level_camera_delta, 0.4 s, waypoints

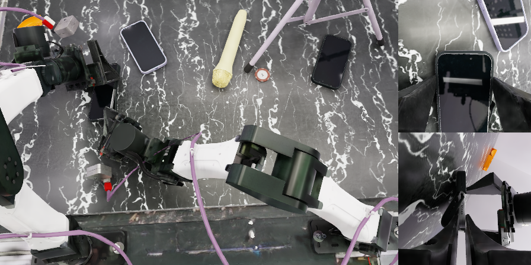R -226 760 299, -76 42 50, -48 -88 3, 8. L -248 761 401, 43 70 57, 88 -48 -7, 75. Camera 798, -1 95 32, 100 1 0

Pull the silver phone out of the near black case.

R491464499498498489492 L501503500499500500459
